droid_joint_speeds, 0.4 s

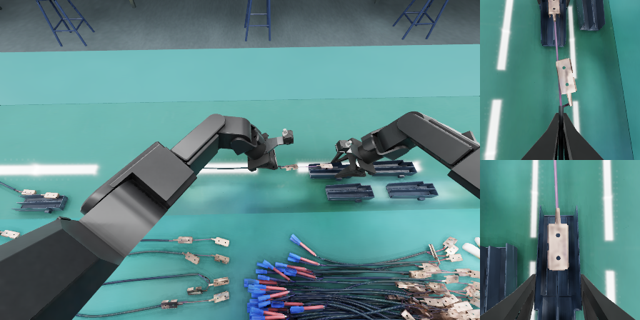R joints -39 38 53 -56 7 68 -7, 527 -274 30, -2 51 -86, 100 1 -1, 46. L joints 35 -3 -43 55 23 -59 -46, 519 -73 62, -10 -60 -79, -99 1 11, 5. Torso joints 20. Base. Camera 219 26 617, 50 0 -87, 0 -100 0

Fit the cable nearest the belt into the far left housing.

[-0.02, 0.00, 0.02, 0.02, 0.03, -0.01, -0.03, 0.61, 0.03, 0.02, -0.02, -0.09, -0.06, -0.01, 0.09, 1.00, 0.000, 0.000, 0.000, 0.000]
